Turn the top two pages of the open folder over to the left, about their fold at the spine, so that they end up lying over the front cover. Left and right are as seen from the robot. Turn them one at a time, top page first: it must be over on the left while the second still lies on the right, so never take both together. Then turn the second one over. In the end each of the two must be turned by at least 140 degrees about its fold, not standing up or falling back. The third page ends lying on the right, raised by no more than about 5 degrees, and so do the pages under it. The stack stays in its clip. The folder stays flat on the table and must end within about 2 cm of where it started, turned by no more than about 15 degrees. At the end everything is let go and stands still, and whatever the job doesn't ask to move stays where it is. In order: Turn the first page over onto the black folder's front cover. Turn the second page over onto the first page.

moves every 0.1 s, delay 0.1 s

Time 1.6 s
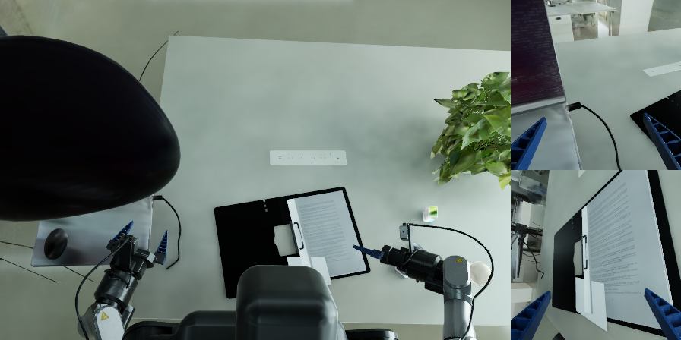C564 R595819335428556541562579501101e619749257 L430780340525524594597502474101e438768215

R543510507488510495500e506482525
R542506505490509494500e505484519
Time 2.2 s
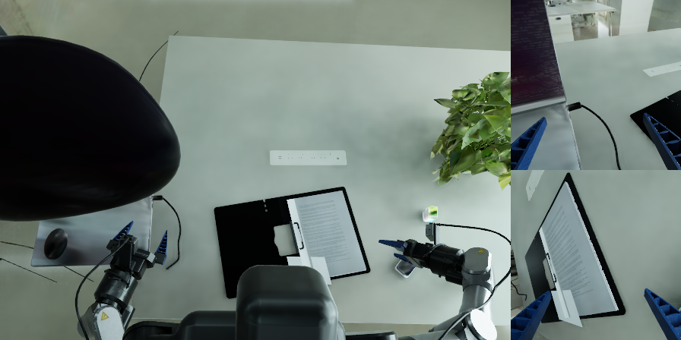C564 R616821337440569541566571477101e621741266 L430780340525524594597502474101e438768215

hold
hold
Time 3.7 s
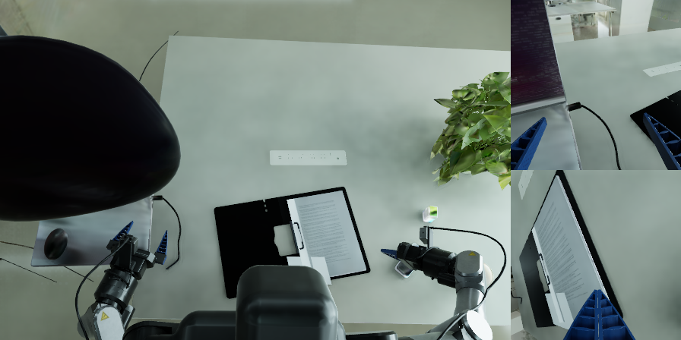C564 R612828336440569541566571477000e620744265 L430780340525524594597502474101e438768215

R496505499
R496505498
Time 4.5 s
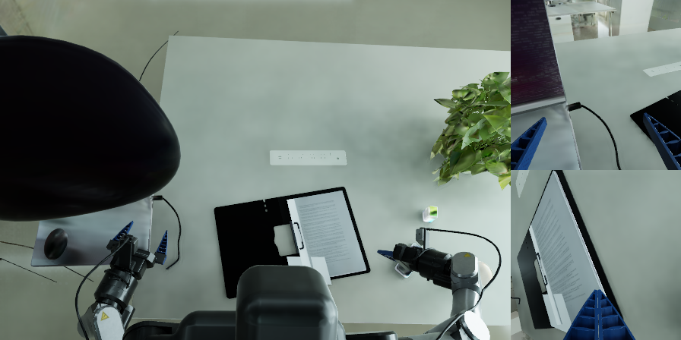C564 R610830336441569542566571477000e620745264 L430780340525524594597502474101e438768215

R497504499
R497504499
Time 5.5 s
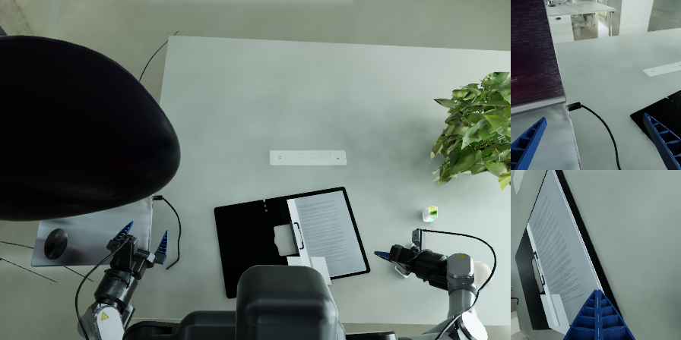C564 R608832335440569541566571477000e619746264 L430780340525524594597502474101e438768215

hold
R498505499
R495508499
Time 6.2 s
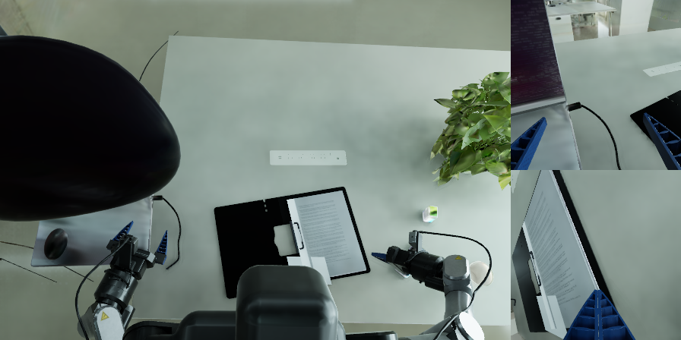C564 R606835335441569542566571477000e618748264 L430780340525524594597502474101e438768215

R495506499
R496505498
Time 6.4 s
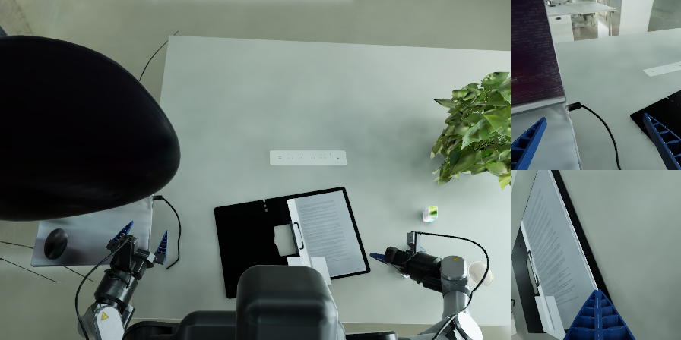C564 R605837335441569542566571477000e617749264 L430780340525524594597502474101e438768215

R496505498
R496505498
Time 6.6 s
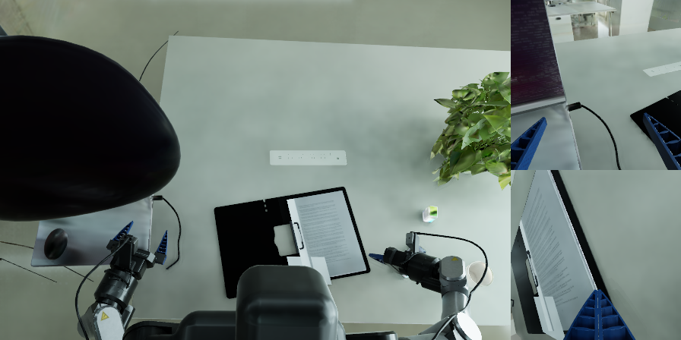C564 R605838335441569542566571476000e617749264 L430780340525524594597502474101e438768215

R496505499
R496505499
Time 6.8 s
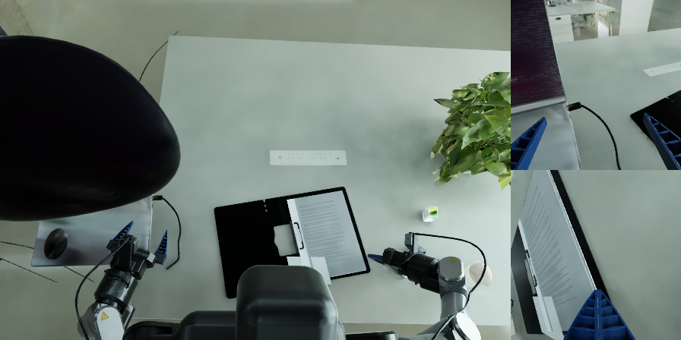C564 R604839334441569541566571477000e616750264 L430780340525524594597502474101e438768215

R496504500
R497503500
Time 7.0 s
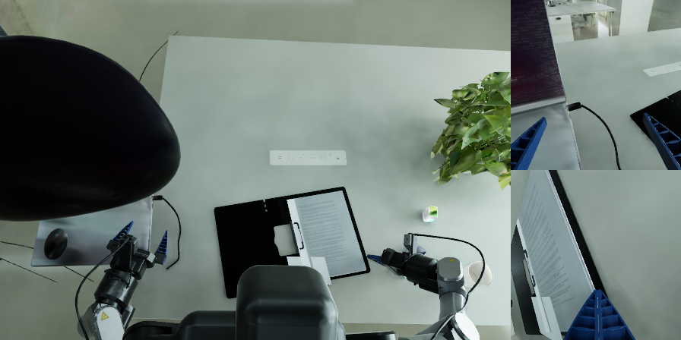C564 R604839334441569542566571476000e616750264 L430780340525524594597502474101e438768215

R497503499500501500500
R497503499
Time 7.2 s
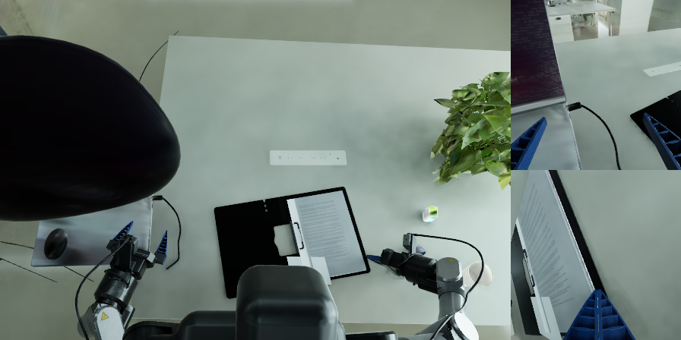C564 R603840334441569542566571476000e616751264 L430780340525524594597502474101e438768215

R497503499
R498502500
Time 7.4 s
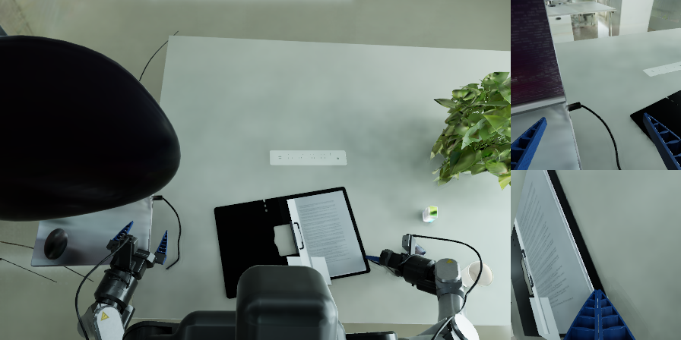C564 R603840334441569542566571476000e616751263 L430780340525524594597502474101e438768215

R498503500
R499504500
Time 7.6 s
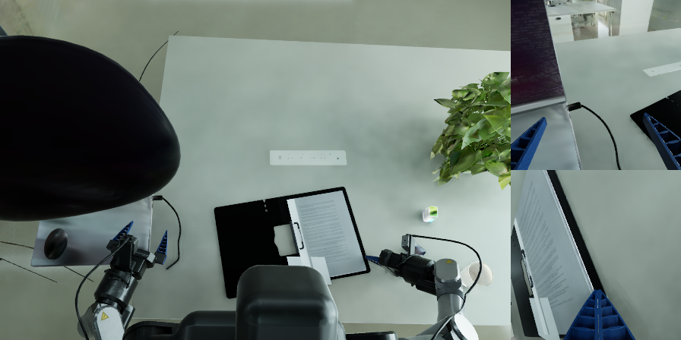C564 R602841334441569542566571476000e616751263 L430780340525524594597502474101e438768215

R499504501
R498504501
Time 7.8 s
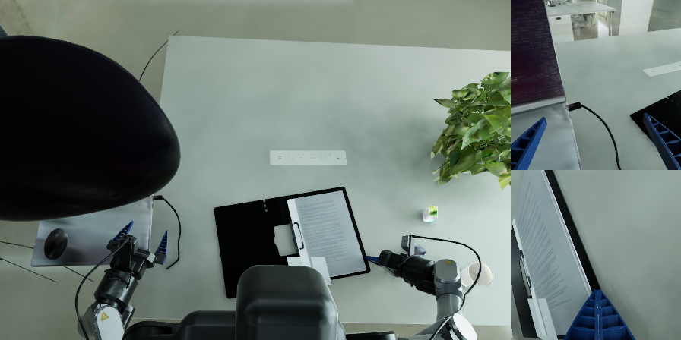C564 R602842334441569542566571476000e615752264 L430780340525524594597502474101e438768215

R498504500
R498504498
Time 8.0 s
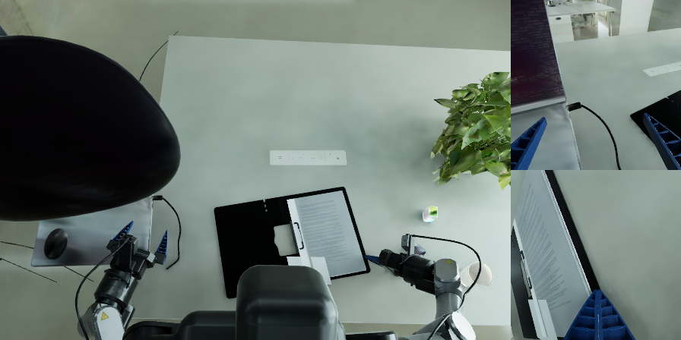C564 R602842335441569542566571476000e615752265 L430780340525524594597502474101e438768215

R499503498
R499503498
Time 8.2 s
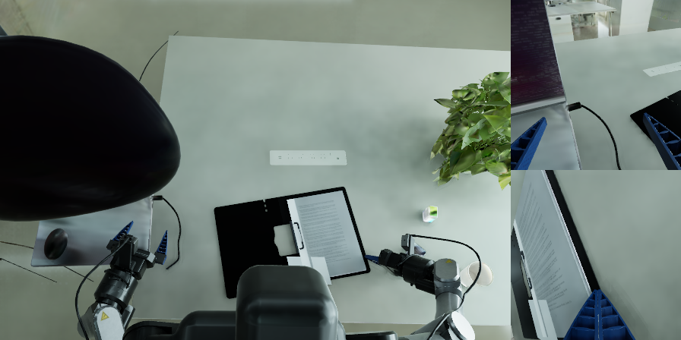C564 R602842335441569543566571476000e615752265 L430780340525524594597502474101e438768215

R499503498
R499503498
R499503498
R499503498
R499503498
R499503498
R499503498
R499503498
R499503498
R499503498
R495502497
R492501496
R494501495
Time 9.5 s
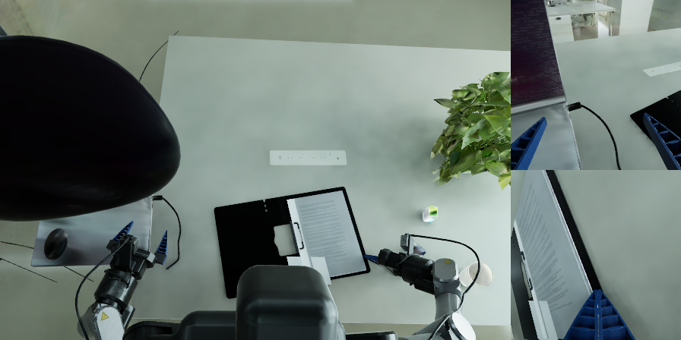C564 R601842335441569543566571476000e615752263 L430780340525524594597502474101e438768215

R498501497
R499501498
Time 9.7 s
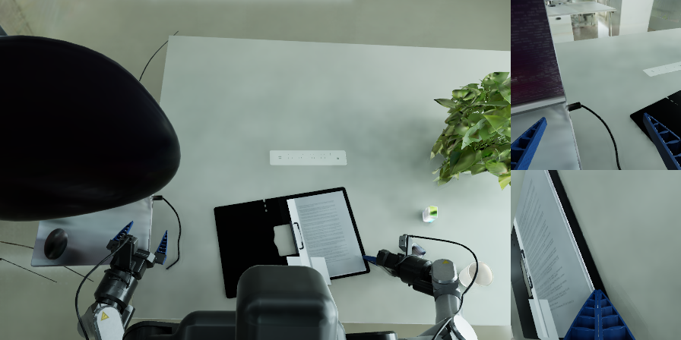C564 R600842334441569542566571476000e616752262 L430780340525524594597502474101e438768215

R499501498
R499499498
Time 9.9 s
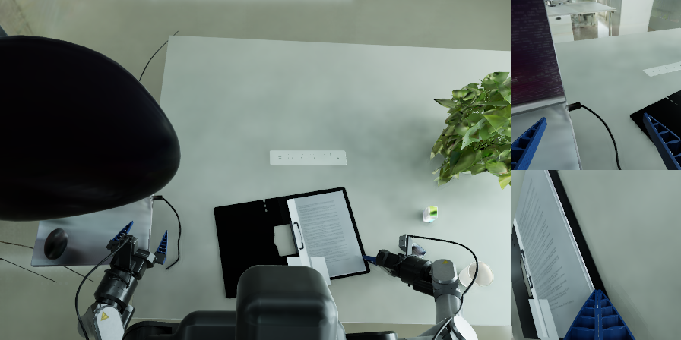C564 R600842334441569542566571476000e616751262 L430780340525524594597502474101e438768215

R499497499
R498493499
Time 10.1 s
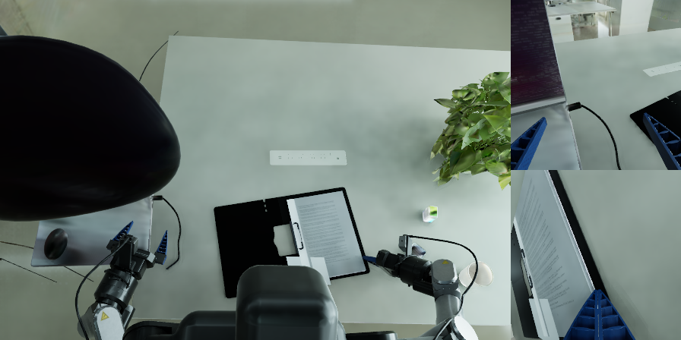C564 R600841334441569542566571476000e616751261 L430780340525524594597502474101e438768215

R497491499
R496489499
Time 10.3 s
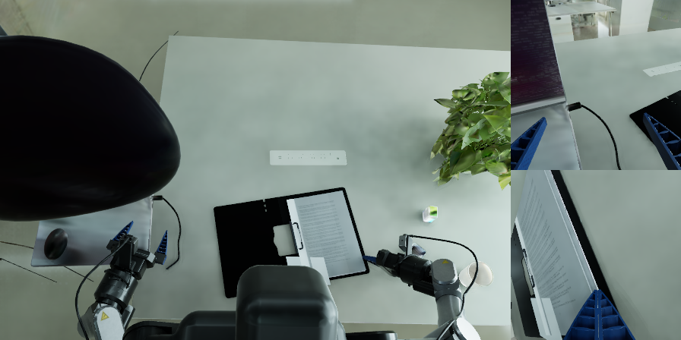C564 R600840334441569542566571476000e617750260 L430780340525524594597502474101e438768215

R495487499
R494487499
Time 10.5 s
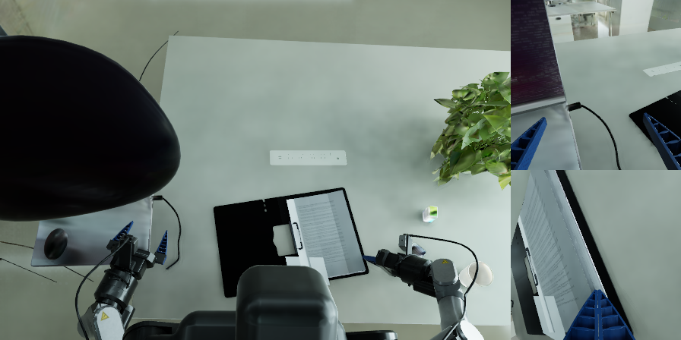C564 R599838333441569542566571475000e619748258 L430780340525524594597502474101e438768215

R493488499
R493489499
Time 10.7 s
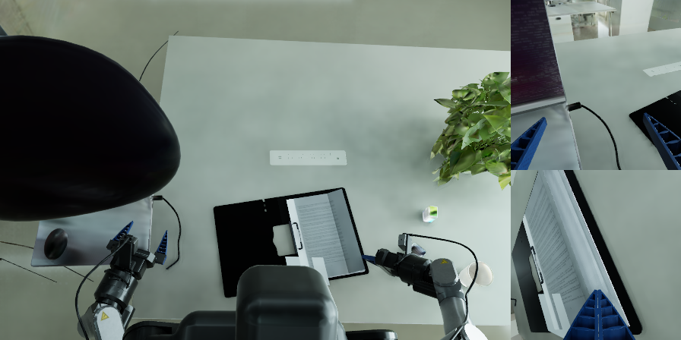C564 R597835333441569542566571476000e620747256 L430780340525524594597502474101e438768215

R492489499
R491491498
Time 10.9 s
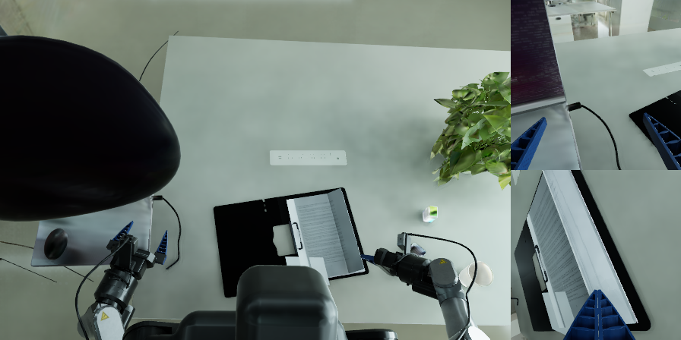C564 R595833333441569542566571476000e622745254 L430780340525524594597502474101e438768215

R491492498
R495495499
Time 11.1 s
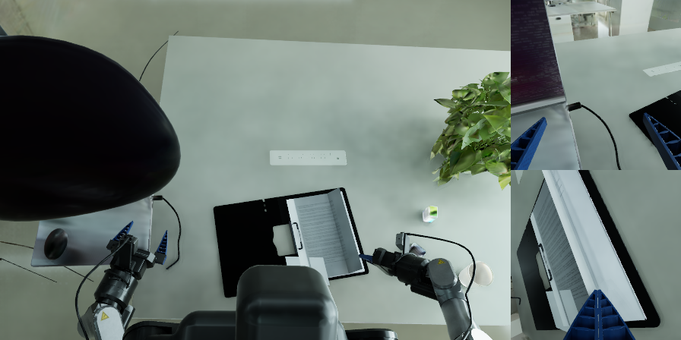C564 R594831333441569542566571476000e622743253 L430780340525524594597502474101e438768215

R499498500
hold
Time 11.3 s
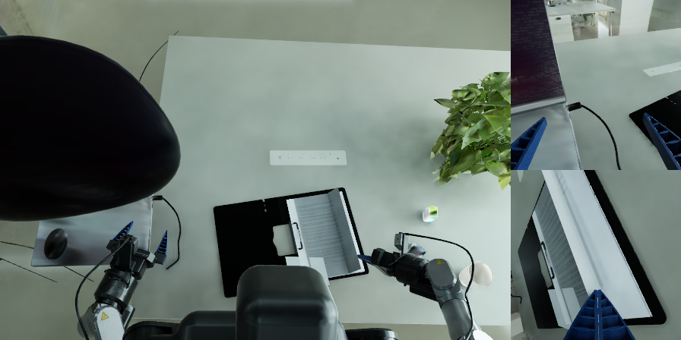C564 R593831332441569542566571476000e623743253 L430780340525524594597502474101e438768215

hold
R500499502
R500499502
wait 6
R496503498503497503500
